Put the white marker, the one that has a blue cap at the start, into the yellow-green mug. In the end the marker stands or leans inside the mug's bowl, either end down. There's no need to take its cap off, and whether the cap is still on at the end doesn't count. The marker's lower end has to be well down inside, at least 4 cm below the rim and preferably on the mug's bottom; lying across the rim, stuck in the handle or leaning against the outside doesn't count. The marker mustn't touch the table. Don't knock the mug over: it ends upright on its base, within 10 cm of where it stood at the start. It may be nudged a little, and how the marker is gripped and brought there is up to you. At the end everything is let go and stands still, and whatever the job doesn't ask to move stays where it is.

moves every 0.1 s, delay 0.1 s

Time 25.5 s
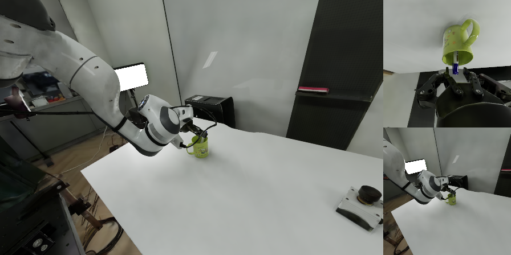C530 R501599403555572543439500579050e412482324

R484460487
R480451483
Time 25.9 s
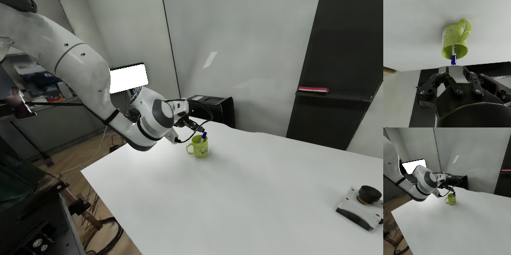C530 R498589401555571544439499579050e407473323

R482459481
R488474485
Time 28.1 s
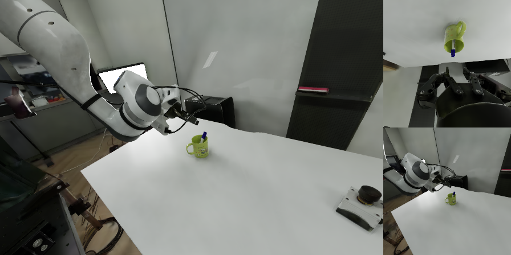C530 R493577396555571543438500578050e402459320

hold
hold
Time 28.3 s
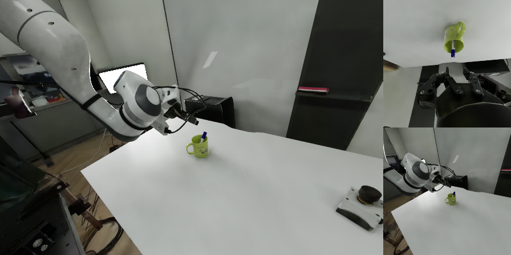C530 R493577396555572543438500578050e402459320

hold
hold
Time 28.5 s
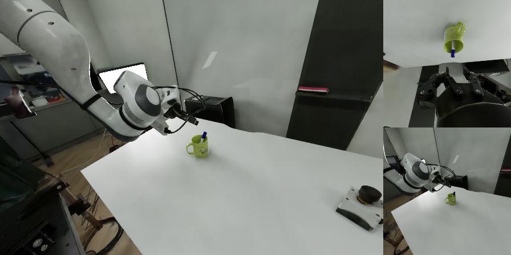C530 R492577396555572543438500578050e402459320

hold
hold
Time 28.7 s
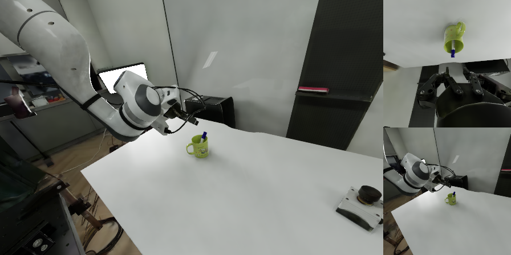C530 R493577396555572543438500578050e402459320

done
